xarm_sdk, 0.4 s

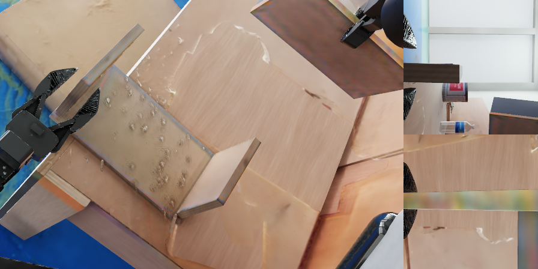R 602 -246 386, 18 -29 -94, 94 -24 25, 14. L 458 131 117, 90 -40 15, -40 -92 -1, 47. Camera 73 245 855, 41 -41 -82, 15 -85 50
right.set_servo_cartesian([602.1, -245.7, 386.2, 164.9, 13.4, 72.0])
right.set_gripper_position(131)
left.set_servo_cartesian([458.3, 131.0, 116.8, -2.8, -81.1, 158.9])
left.set_gripper_position(431)

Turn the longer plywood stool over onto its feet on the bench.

right.set_servo_cartesian([603.4, -246.1, 388.1, 164.5, 13.3, 72.0])
right.set_gripper_position(0)
left.set_servo_cartesian([458.3, 130.9, 116.9, -3.2, -81.1, 159.3])
left.set_gripper_position(386)
